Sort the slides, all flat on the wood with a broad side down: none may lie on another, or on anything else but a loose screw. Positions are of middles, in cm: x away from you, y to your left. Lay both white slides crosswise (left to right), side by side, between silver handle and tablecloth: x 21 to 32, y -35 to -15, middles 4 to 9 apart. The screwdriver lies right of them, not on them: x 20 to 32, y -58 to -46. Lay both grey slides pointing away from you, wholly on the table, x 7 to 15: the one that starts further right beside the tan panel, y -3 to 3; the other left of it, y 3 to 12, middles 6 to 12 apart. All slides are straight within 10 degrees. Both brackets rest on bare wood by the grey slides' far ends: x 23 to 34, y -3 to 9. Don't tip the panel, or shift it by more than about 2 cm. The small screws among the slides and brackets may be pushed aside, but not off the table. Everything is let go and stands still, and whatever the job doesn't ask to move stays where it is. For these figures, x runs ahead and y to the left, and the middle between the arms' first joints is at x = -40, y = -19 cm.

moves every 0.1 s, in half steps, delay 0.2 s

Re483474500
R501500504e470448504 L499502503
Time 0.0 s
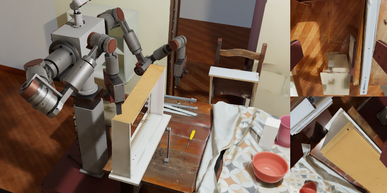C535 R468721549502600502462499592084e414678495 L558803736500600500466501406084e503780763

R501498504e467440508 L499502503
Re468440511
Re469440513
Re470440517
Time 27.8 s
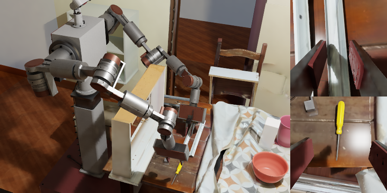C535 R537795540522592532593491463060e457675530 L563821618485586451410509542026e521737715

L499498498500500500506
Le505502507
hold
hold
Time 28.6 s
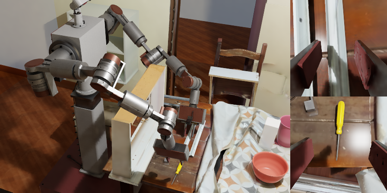C535 R537795540522592532593491463060e457675530 L562821617486585450410510542038e521736714

hold
hold
L500486500
L500472500
L504454516500494500500
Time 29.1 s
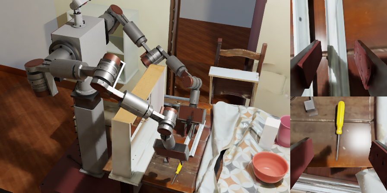C535 R537795540522592532593491463060e457675530 L562820616486585450410510542038e521737715

L508440529503488501500
L519462565504476501500
L529482592506462500500
L535498615508456499500
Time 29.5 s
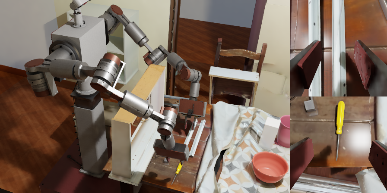C535 R537795540522592532593491463060e457675530 L564809621489585449406508534038e525741727

L537502623507452502500
L538502624507450502500
L538502624509450501500e484542586
L533502616510448503500e479540567
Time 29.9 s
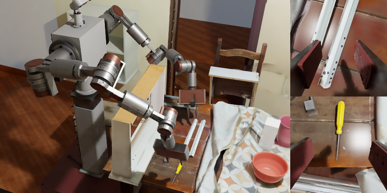C535 R537795540522592532593491463060e457675530 L571808644505588452400506499038e528752751

L528502607508444504500
L521502588508444506500
L516502575509444507500
L509500554507446508500
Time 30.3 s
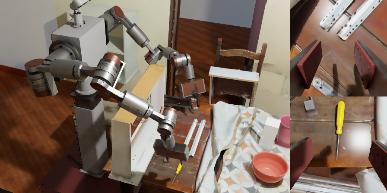C535 R537795540522592532593491463060e457675530 L578807669521591464409504458038e525759765

L505502538505446509500
L500502530504446511500
L499500526504446511500
L499500522505450509500e486510456
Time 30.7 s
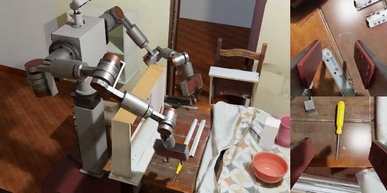C535 R537795540522592532593491463060e457675530 L580808680527594479436501423038e522762764

L499500520505454509500e487508458
L496512512503466508500
L498524507501480504500
L499528504501490502500
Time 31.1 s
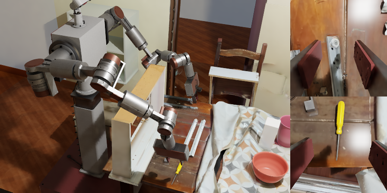C535 R537795540522592532593491463060e457675530 L580808685525596491468500405038e520764756

L499532503
L500520500
L500506500
hold
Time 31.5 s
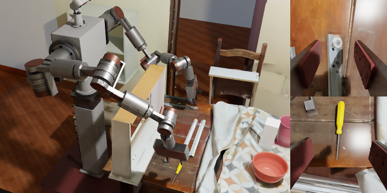C535 R537795540522592532593491463060e457675530 L580814686524597494475500403038e518766755

hold
L506508498
L514516497
L516530498
L515540499
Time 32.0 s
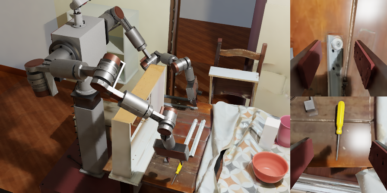C535 R537795540522592532593491463060e457675530 L581816686524597494475500403038e518766755

L506536500
L502526499
L500514500501500502462
L500504500501500502462
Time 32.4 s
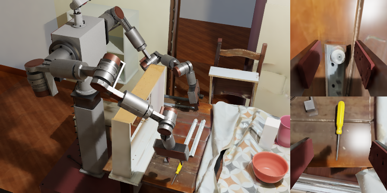C535 R537795540522592532593491463060e457675530 L584823686524597494475500403038e518766755

L499498498500502500482
L497500499500502500482
L500500500500500500482
L500490500
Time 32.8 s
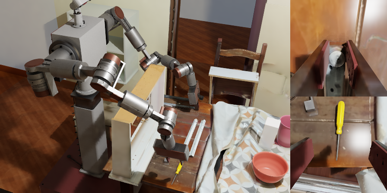C535 R537795540522592532593491463060e457675530 L584824686524597494475500403019e518766754

L500478500
L500474500
L500474500
L500486500
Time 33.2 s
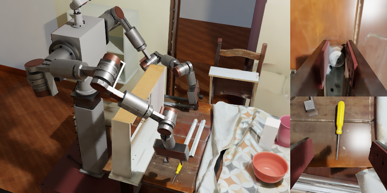C535 R537795540522592532593491463060e457675530 L583822686523597494474500403019e518766754

hold
hold
hold
L504500488
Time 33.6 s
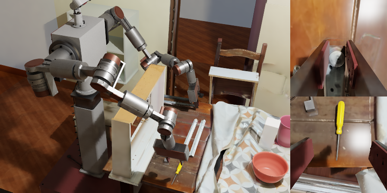C535 R537795540522592532593491463060e457675530 L583819686523597494474500403019e519765754

L506500475500502500490
L512498455497506499490
L516498439497508499490
L511504443500506500490
L508510452500506500490
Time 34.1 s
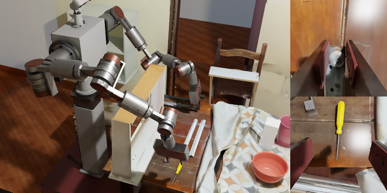C535 R537795540522592532593491463060e457675530 L585819679524597493472500404019e520763749

L501518466
L493520475
L491512476
L491504474
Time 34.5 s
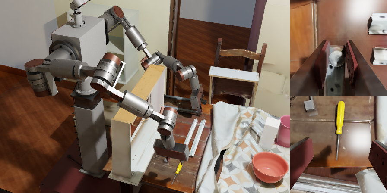C535 R537795540522592532593491463060e457675530 L586822670523597492469499405019e520759741

L495502487
L501500502
L501500504500500500514
L500500500500500500510
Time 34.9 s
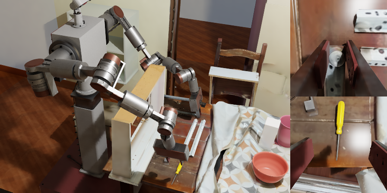C535 R537795540522592532593491463060e457675530 L585823666523597492469499405019e519759738

hold
hold
hold
hold
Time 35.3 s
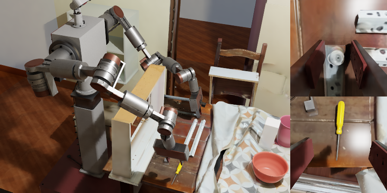C535 R537795540522592532593491463060e457675530 L585823666523597492469499405029e519759738

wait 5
L501484502
L501468502
L496450506500506500500
L492438513500514500500
L483458529502530499494
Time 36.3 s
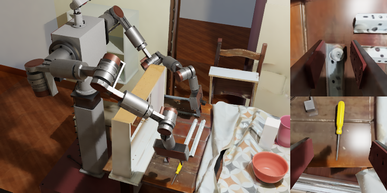C535 R537795540522592532593491463060e457675530 L585818667523597492467500405029e520758739

L474482541503542501494
L467496550503550501500
L463500558503556501500
L462500560503556503500
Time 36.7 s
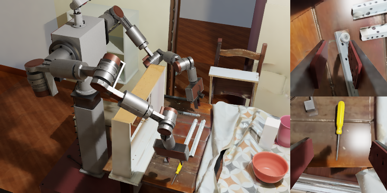C535 R537795540522592532593491463060e457675530 L581810673521597487444501417024e523758749

L462498560503556501500
L464498560503558501500
L462500560505558502500
L462498560503558501500
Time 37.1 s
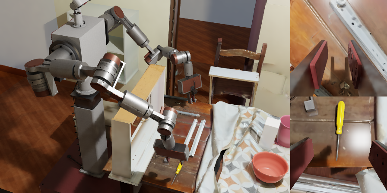C535 R537795540522592532593491463060e457675530 L572809685513597481413502451023e524760767

L462498560503558501500
L465498555503552501500
L468498552503550501500
L476510540503536501500e494498530
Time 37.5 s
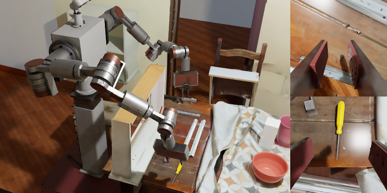C535 R537795540522592532593491463060e457675530 L564808698503598480400502495023e525757781

L484520527503524501500e490508519
L490530512503512501500
L497534503
L498520501
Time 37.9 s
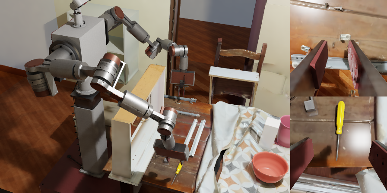C535 R537795540522592532593491463060e457675530 L559811705498598482402501520023e524756788

L500506500
hold
hold
hold
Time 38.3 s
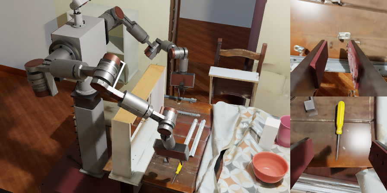C535 R537795540522592532593491463060e457675530 L559815706497598483402501520023e523758788

L497506491498504501500
L496510482498508501500
L496524484500506500500
L498534488500504500500
L498532494
L499526498
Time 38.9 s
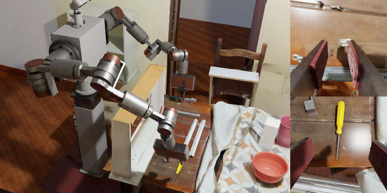C535 R537795540522592532593491463060e457675530 L558818703497598482403501524023e523759787

L500514500500500500477
L498502501500500500477
hold
hold
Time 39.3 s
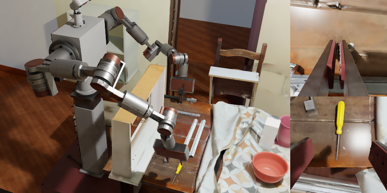C535 R537795540522592532593491463060e457675530 L558823702496598482403501525002e522760786

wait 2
L500486500
L500470500
L502466499
L502466499
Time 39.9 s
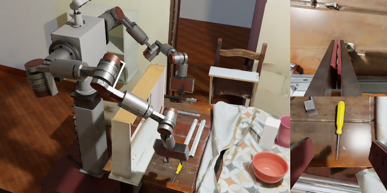C535 R537795540522592532593491463060e457675530 L557821702496598482403501525000e522760786

L500480500
L500494500
hold
hold
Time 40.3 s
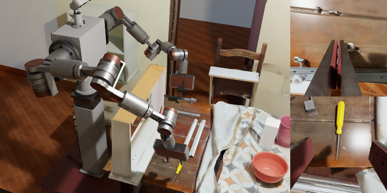C535 R537795540522592532593491463060e457675530 L557816702496598482403501525000e523758786

L508500493500492500500
L515500484500486500500
L530500466500470500500
L544500452500456500500
L554498443500450500500
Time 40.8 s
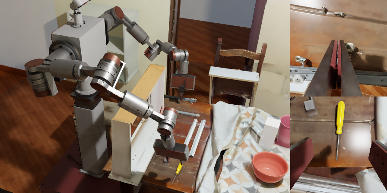C535 R537795540522592532593491463060e457675530 L560816700497598482401500515000e524758783

L560496436500444500500
L562496431500442500500
L560496432500442500500
L561496433499442498500
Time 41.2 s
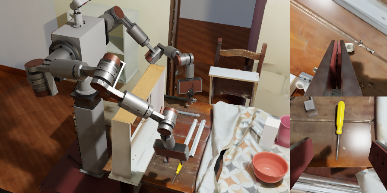C535 R537795540522592532593491463060e457675530 L572816688504598483403500474000e525758767

L561496433499442498500
L557496435500446500500
L554496438500448500500
L543508453500460500500
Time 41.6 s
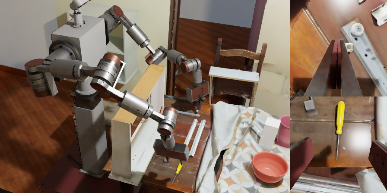C535 R537795540522592532593491463060e457675530 L586817674512598487425500433000e526753747

L530520464500474500500
L514526480500486500500
L504530494
L501518497500500500514
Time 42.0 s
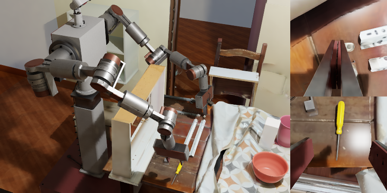C535 R537795540522592532593491463060e457675530 L594820665514599491446500416000e526744731

L499504498500500500512
hold
hold
hold
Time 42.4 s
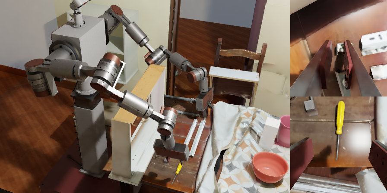C535 R537795540522592532593491463060e457675530 L595823665514599491447500415013e526743729

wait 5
L500484500
L500468500
L490450512
L480438526500496500500
L454462555501492502528
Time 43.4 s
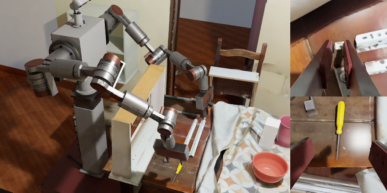C535 R537795540522592532593491463060e457675530 L594817664515598491447500415013e526744731

L430486576501490502528
L417502594503488503509
L412504597503486503500
L412504597501486504500
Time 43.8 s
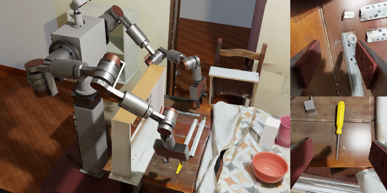C535 R537795540522592532593491463060e457675530 L582809676515599491452499412040e524755746

L412504597501488504500
L412502597501488504500
L409502596503486503500
L414502592503486503500
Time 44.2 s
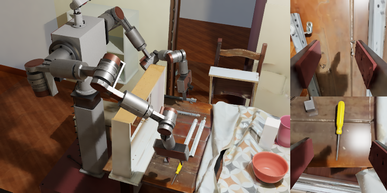C535 R537795540522592532593491463060e457675530 L563809697513599494462499408040e516769764

L419502588501488504500
L439512567501492502500
L457524545501494502500
L476532523e463522515
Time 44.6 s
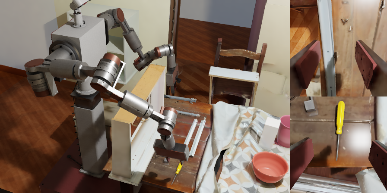C535 R537795540522592532593491463060e457675530 L546809716511599496471499404040e505778778

L494536506e472518504
L498522501
L498506501
hold
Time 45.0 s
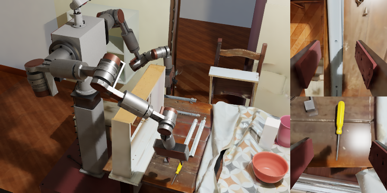C535 R537795540522592532593491463060e457675530 L542815721511599497473500404040e498782782

hold
L501510504
L504520505
L503530503
L501538504
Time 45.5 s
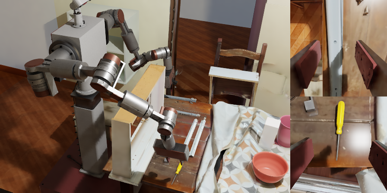C535 R537795540522592532593491463060e457675530 L542817720511599496473499404040e497783783

L499534503
L498526501
L500512500503498501460
L501502502502498499460
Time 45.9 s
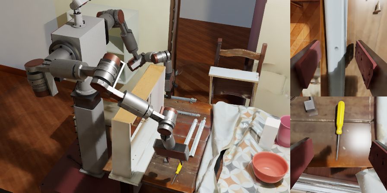C535 R537795540522592532593491463060e457675530 L542823721511599496474499404040e495784785

L500500500500500500480
L500502500500500500480
L500500500500500500480
L498490501
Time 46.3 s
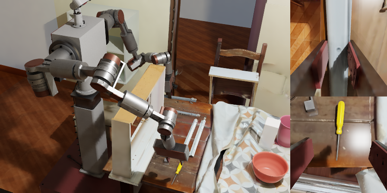C535 R537795540522592532593491463060e457675530 L542825722511599497474500403022e494784785

L500480500
L502464499
L502452499e511498477
L502462499e505500479
L499474498
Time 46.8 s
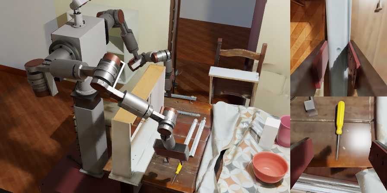C535 R537795540522592532593491463060e457675530 L542820722510599498474501403022e496784784

L500486500
hold
hold
hold
